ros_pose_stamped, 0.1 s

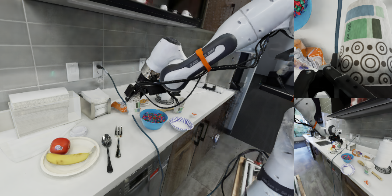R 643 99 213, 48 2 -88, 13 99 9, 78. Camera 189 635 535, 52 -75 -40, -79 -60 11
pose: {position: {x: 0.6432, y: 0.0994, z: 0.2133}, orientation: {x: 0.075, y: 0.966, z: 0.027, w: 0.244}}
gripper: {position: 0.0780}

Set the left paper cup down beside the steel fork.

pose: {position: {x: 0.6078, y: 0.1251, z: 0.1987}, orientation: {x: 0.155, y: 0.960, z: 0.007, w: 0.234}}
gripper: {position: 0.0778}
